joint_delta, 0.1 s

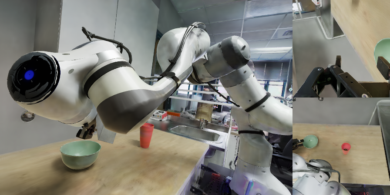R joints 41 45 29 -76 -73 67 52, 505 406 205, 51 -78 -37, -4 40 -91, 68. Camera 107 754 331, 52 -85 -5, -85 -52 12

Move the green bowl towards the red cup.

R413490563531600618436493
